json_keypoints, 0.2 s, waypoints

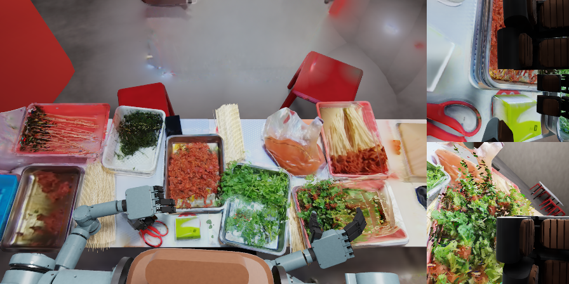R 273 -416 229, 78 -1 -63, -2 100 -3, 124, tips -77 -50 122, -115 -189 105, -91 -202 100, -14 -82 62, 6 -92 53. L 283 176 130, 8 -14 -99, 55 -82 15, 45, tips -73 76 106, -79 131 114, -56 142 112, -12 82 60, 8 92 53. Camera 16 -19 1273, 45 1 -89, 5 -100 1
{"right": {"points": [179.3, -415.7, 304.4, 274.1, -488.4, 231.5, 271.8, -344.6, 227.2], "thumb": [-77.4, -49.8, 121.7], "index": [-115.5, -189.0, 104.8], "middle": [-91.1, -202.1, 100.2], "ring": [-14.1, -81.5, 61.5], "little": [5.6, -91.7, 52.8]}, "left": {"points": [273.6, 192.7, 248.3, 300.7, 149.8, 134.8, 264.6, 203.2, 124.7], "thumb": [-72.7, 75.6, 106.4], "index": [-78.7, 130.9, 113.6], "middle": [-55.6, 142.4, 112.2], "ring": [-12.0, 82.1, 60.5], "little": [8.3, 91.8, 53.2]}}

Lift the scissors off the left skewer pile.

{"right": {"points": [179.4, -415.7, 304.4, 274.2, -489.3, 231.6, 271.9, -343.7, 227.1], "thumb": [-77.1, -50.3, 121.5], "index": [-115.4, -188.8, 104.9], "middle": [-90.7, -201.4, 100.7]}, "left": {"points": [272.3, 245.8, 202.3, 309.9, 208.2, 89.4, 258.9, 252.1, 78.5], "thumb": [-72.5, 76.0, 106.1], "index": [-78.5, 130.5, 113.5], "middle": [-55.4, 141.9, 112.2], "ring": [-12.1, 82.3, 60.9], "little": [8.3, 92.0, 53.7]}}
